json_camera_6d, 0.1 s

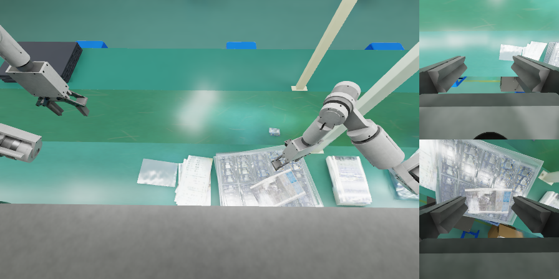R 298 96 787, 1 45 89, 92 -36 18, 74. L -467 -90 687, -1 46 89, 100 2 0, 74. Base. Camera 1033, -1 -45 -89
{"right": {"position": [0.298, 0.096, 0.787], "rotation": [-0.397, -0.817, 0.417, 0.918, -0.356, 0.175], "gripper": 0.074}, "left": {"position": [-0.467, -0.090, 0.687], "rotation": [0.012, -0.886, 0.464, 1.000, 0.016, 0.005], "gripper": 0.074}, "base": [0.000, 0.000, 0.000]}

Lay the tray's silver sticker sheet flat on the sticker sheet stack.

{"right": {"position": [0.298, 0.097, 0.791], "rotation": [-0.395, -0.819, 0.416, 0.918, -0.355, 0.175], "gripper": 0.074}, "left": {"position": [-0.468, -0.089, 0.690], "rotation": [0.011, -0.887, 0.462, 1.000, 0.017, 0.008], "gripper": 0.074}, "base": [0.000, 0.000, 0.000]}
